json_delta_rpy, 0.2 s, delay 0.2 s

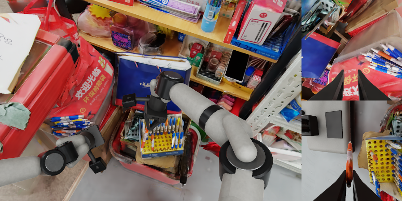R 441 -93 176, -41 21 -89, 91 0 -42, 8. L 432 101 126, 57 -8 -82, -31 90 -31, 19. Camera 101 -82 970, 49 -1 -87, 1 -100 2

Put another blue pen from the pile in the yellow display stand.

{"right": {"position": {"x": 4.1, "y": -2.1, "z": -12.1}, "rotation": {"roll": -1.5, "pitch": -1.9, "yaw": 5.8}, "grip": 0.02}, "left": {"position": {"x": 14.3, "y": 14.9, "z": -1.5}, "rotation": {"roll": -1.0, "pitch": 6.5, "yaw": 13.5}, "grip": 0.23}}
